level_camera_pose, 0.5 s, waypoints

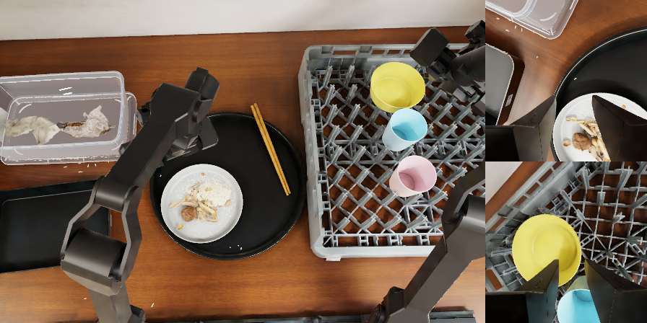R 389 688 446, -6 92 38, 77 28 -57, 24. L -166 774 321, -37 92 8, 82 29 49, 34. Camera 905, 0 93 37, 100 0 0
R597672362494592538577528443024 L459693330463592508582529549034

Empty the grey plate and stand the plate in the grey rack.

L492698310460591513589542483030
